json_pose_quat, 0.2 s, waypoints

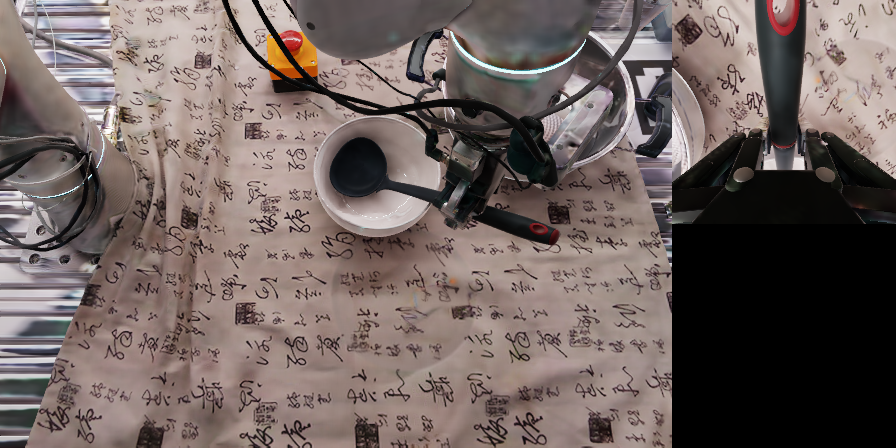R 524 -56 113, 10 -7 -99, -61 -79 -1, 23. Camera 362 -315 723, -1 37 -93, 100 1 -1
{"arm": {"position": [0.524, -0.056, 0.113], "rotation": [0.016, 0.945, -0.321, 0.059], "gripper": 0.023}}

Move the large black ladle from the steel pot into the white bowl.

{"arm": {"position": [0.518, -0.055, 0.106], "rotation": [0.019, 0.946, -0.319, 0.057], "gripper": 0.000}}
